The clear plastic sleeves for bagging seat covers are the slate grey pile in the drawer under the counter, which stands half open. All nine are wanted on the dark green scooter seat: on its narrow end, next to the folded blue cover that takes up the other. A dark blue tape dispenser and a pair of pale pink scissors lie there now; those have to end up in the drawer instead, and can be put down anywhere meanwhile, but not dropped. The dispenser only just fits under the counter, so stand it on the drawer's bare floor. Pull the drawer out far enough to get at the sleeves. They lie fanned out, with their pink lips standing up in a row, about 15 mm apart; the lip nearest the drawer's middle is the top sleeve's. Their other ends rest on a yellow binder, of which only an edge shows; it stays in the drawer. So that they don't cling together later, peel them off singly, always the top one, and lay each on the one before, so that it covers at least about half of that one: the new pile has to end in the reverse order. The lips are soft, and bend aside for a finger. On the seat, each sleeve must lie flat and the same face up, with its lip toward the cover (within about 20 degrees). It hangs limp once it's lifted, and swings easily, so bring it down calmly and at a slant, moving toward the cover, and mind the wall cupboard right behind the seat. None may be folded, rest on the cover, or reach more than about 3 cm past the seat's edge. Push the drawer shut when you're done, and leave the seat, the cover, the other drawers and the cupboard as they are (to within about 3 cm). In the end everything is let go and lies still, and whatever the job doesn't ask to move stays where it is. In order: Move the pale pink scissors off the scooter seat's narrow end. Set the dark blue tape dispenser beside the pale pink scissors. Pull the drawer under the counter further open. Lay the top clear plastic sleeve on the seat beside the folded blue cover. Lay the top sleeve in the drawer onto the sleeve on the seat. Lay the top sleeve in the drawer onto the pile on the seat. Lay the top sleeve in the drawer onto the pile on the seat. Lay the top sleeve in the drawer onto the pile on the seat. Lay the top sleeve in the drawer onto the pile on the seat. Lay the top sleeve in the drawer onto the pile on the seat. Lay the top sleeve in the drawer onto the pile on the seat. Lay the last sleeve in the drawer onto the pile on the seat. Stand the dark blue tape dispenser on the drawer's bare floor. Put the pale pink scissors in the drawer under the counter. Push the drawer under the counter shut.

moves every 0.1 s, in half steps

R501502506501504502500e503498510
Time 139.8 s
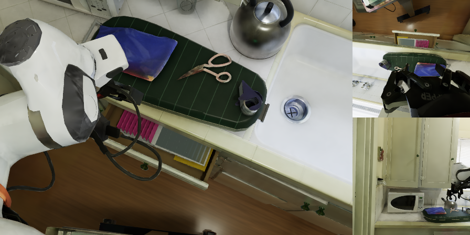C574 R467680312521597514407515533088e468590186

R506508526501512509500e512490532
R516518558501526518500e525482571
R532536595504544526500e540478616
R553558629502560531500e550478661
R577588652499572531500e552486699
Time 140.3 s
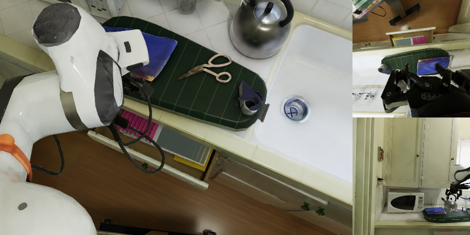C574 R473685322512598513415503553088e472588198

R607616662498582524500e548504724
R634638660497588515500e538524735
R654650648496588505500e525544729
R662646630497582495500e514560710
R654630609499570487500e503566679
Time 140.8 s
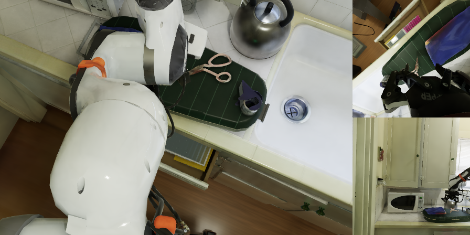C574 R500710344509599506454498589088e479591232

R630602586502556483500e495562642
R591564565503538485500e492548597
R551528544503522489500e491530556
R523502531503512494500
R509490520502506496500
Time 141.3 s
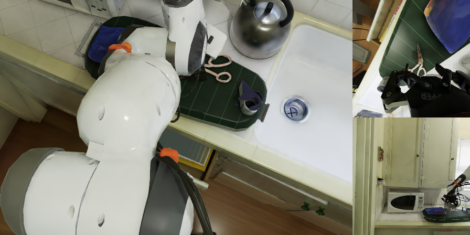C574 R514722352516599504473501596088e479599249

R505488516
R506490510
R507492508
R506494506
R504498502
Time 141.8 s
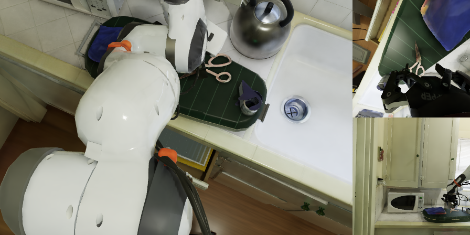C574 R514721353516599505474500597088e478599249

hold
hold
hold
hold
hold
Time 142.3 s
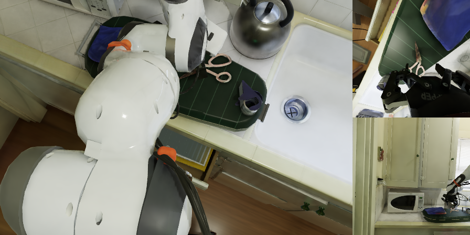C574 R515721353517599504474500597088e478599250

hold
hold
R503510501500500500460
R505520501500502500460
R511532503500502500460
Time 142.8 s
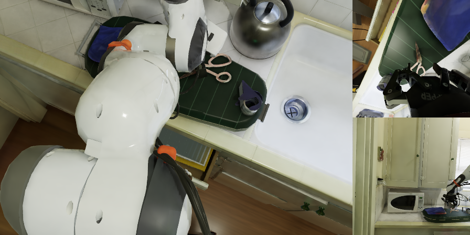C574 R515722353517599503474501597072e478599250

R512538505502502499465
R512540509503502501475
R509530511504500500484
R509524511505500501493
R507520512505502501500
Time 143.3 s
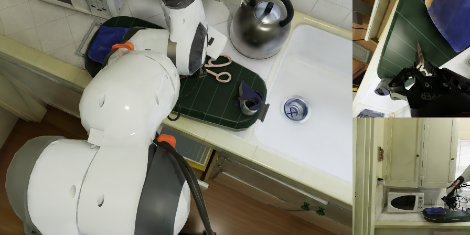C574 R516728352518598502475503597042e478602253

R509518511506502503500
R509520511506502503500
R509522511506502503500
R507522512506502503500
R503516512506502503500
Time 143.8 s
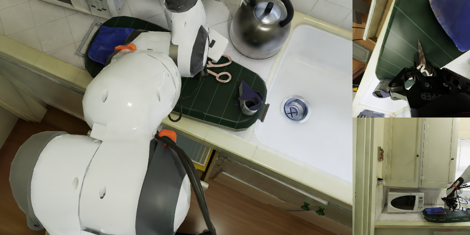C574 R518731352519598501475503597042e478603255

R500510512506502503500
R500506512506502503500
R500504512507500505500
R499504510507500505500
R500504507505500504500
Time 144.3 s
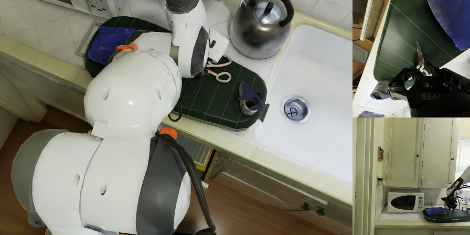C574 R518731354518598503477501597042e478603256

R498504501
R496502500
R495502499
R496500498
R498500497
